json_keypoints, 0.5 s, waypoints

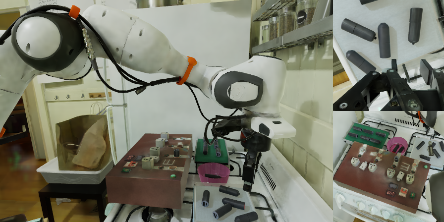R 683 -146 97, -4 8 -100, 82 58 1, 38. Camera 278 -530 420, 38 90 -20, 92 -39 -4
{"arm": {"points": [688.6, -155.6, 216.4, 659.6, -162.6, 96.6, 707.0, -129.2, 97.2]}}

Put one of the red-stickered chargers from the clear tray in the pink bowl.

{"arm": {"points": [651.4, -153.9, 219.5, 629.3, -171.8, 99.4, 673.3, -135.2, 99.5]}}
